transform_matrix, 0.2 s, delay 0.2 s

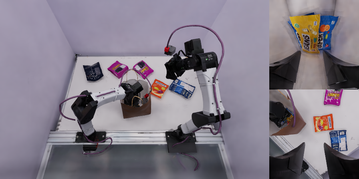R 285 -191 359, 42 49 -76, 75 -66 -1, 49. L 202 49 77, 2 -18 -98, -100 -7 -1, 59. Camera -163 14 969, 49 -1 -87, -1 -100 1
right matrix: 0.507 0.753 0.419 0.285 0.573 -0.658 0.490 -0.191 0.644 -0.008 -0.765 0.359; gripper: 0.049
left matrix: 0.070 -0.997 0.019 0.202 -0.981 -0.072 -0.182 0.049 0.183 -0.006 -0.983 0.077; gripper: 0.059

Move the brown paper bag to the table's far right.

right matrix: 0.507 0.753 0.420 0.285 0.572 -0.658 0.490 -0.191 0.645 -0.008 -0.764 0.359
left matrix: 0.091 -0.995 0.041 0.206 -0.972 -0.098 -0.212 0.054 0.215 -0.020 -0.976 0.121; gripper: 0.044
